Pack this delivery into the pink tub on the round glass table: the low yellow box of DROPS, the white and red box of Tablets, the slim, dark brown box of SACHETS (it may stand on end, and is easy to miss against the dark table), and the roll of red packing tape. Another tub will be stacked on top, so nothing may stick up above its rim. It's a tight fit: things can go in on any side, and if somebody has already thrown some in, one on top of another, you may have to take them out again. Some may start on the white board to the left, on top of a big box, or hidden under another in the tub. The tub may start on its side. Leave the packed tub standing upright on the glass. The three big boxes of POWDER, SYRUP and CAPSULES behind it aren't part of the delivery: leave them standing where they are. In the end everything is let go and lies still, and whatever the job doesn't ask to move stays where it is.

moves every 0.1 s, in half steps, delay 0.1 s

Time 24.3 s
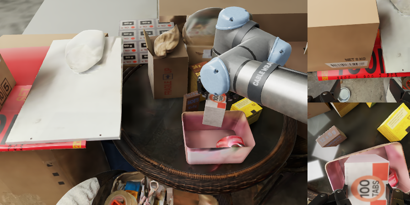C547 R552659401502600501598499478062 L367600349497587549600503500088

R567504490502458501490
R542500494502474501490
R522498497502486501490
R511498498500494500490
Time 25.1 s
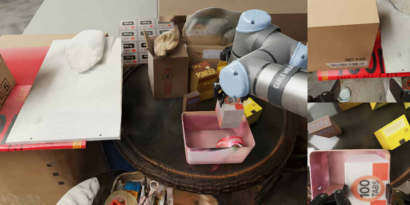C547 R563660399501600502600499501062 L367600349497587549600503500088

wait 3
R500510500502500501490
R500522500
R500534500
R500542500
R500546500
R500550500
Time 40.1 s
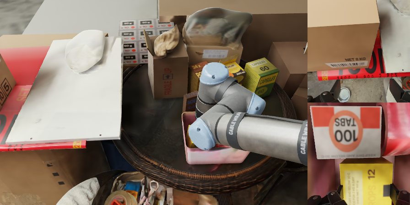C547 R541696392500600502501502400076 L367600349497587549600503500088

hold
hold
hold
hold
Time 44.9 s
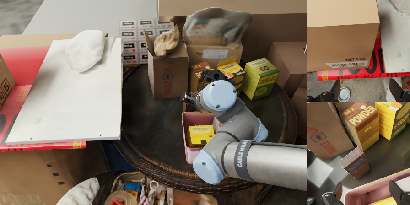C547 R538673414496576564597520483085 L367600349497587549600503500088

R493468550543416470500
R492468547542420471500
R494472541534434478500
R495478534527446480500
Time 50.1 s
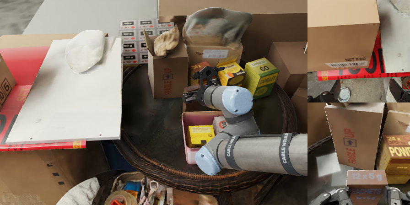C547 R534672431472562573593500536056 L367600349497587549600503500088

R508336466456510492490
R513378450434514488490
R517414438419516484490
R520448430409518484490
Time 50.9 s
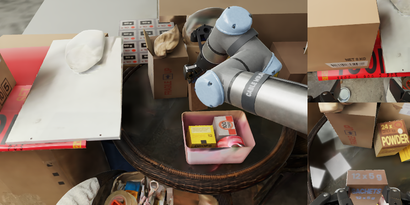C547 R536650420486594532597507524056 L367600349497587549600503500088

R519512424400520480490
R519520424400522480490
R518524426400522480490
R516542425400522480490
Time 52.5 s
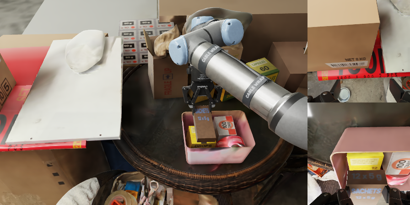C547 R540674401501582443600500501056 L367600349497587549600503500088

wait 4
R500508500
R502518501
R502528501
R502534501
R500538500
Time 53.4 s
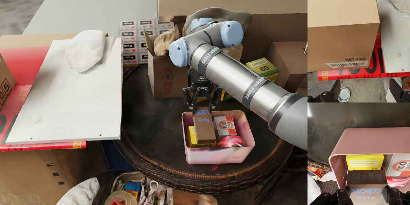C547 R540676400501582443600500501056 L367600349497587549600503500088

R500540500
R500542500
R500544500
R500542500
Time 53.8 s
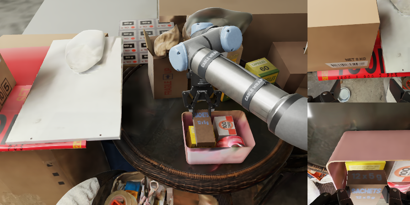C547 R540680401501582443600500501056 L367600349497587549600503500088

R500540500
R500538500
R500536500
R500528500
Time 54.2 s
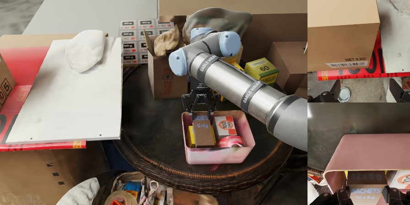C547 R540684401501582443600500501056 L367600349497587549600503500088

R500520500
R500514500
R500510500
R500506500
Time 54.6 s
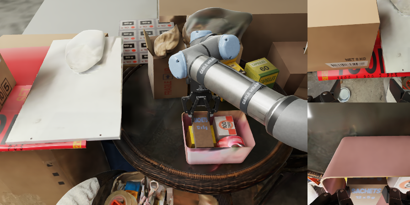C547 R540687401501582443600500501056 L367600349497587549600503500088

hold
hold
hold
hold
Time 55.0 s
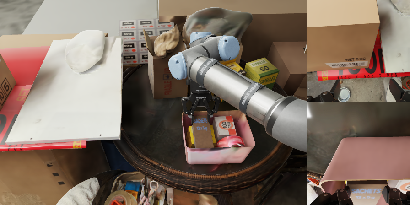C547 R540688401501582443600500501056 L367600349497587549600503500088

hold
R500498500503500500514
R500498500503500500513
R500498500503500500513
R500496500502500501513
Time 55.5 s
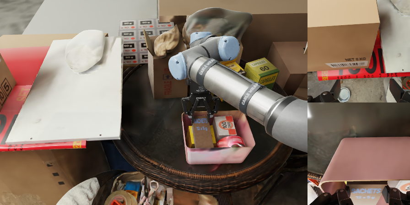C547 R540688401501582443600500501057 L367600349497587549600503500088

R500476500500500500510
R498458499
R498416499
R497380500
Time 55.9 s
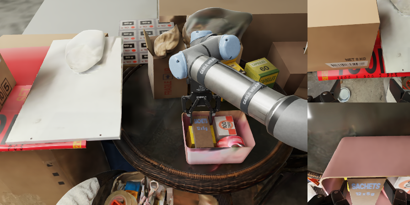C547 R540686401501583444600499501069 L367600349497587549600503500088

R499354502
R500340500
R500358500
R501382498
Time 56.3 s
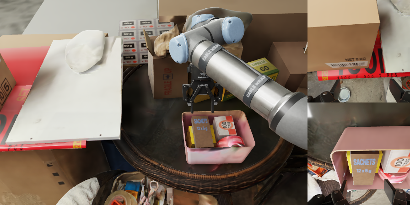C547 R540670401501583444600499501069 L367600349497587549600503500088

R501420498
R501452498
R500478500
R500492500
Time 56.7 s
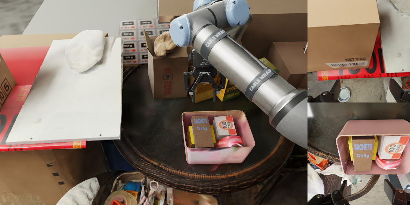C547 R540658401501583444600500501069 L367600349497587549600503500088

hold
hold
hold
hold
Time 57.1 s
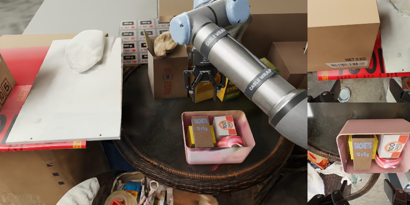C547 R540657401501583444600499501069 L367600349497587549600503500088

hold
hold
hold
hold
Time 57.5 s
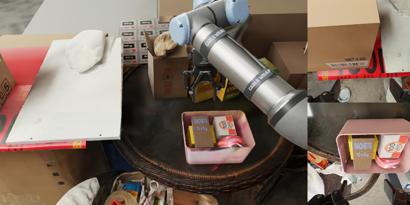C547 R540657401501582443600499501069 L367600349497587549600503500088

hold
hold
hold
hold
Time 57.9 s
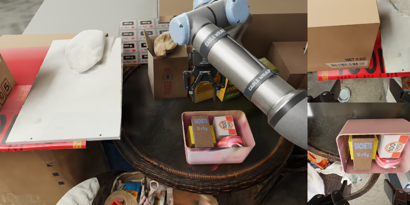C547 R540657401501582443600499501069 L367600349497587549600503500088

hold
hold
hold
hold
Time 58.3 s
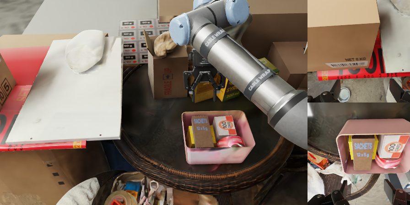C547 R540658401501582443600499501069 L367600349497587549600503500088

hold
hold
hold
hold
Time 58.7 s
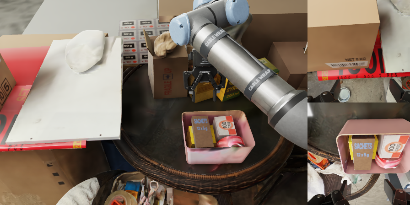C547 R540658401501582443600499501069 L367600349497587549600503500088

done
